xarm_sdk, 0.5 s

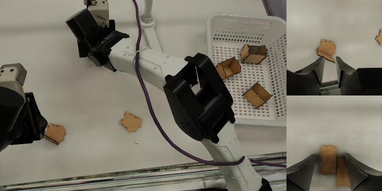R 464 77 19, 72 11 -68, 12 -99 -2, 59. L 188 197 121, 62 -14 -77, 4 -98 21, 22. Camera 21 5 719, 37 -9 -93, -2 -100 9
right.set_servo_cartesian([464.2, 77.5, 19.5, -178.0, -47.0, 5.7])
right.set_gripper_position(580)
left.set_servo_cartesian([188.3, 197.0, 120.9, 164.7, -36.7, 11.4])
left.set_gripper_position(215)

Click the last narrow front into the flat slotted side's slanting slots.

right.set_servo_cartesian([462.5, 75.6, 17.3, -178.3, -45.7, 6.3])
right.set_gripper_position(582)
left.set_servo_cartesian([188.3, 197.1, 120.7, 164.9, -36.7, 11.3])
left.set_gripper_position(213)
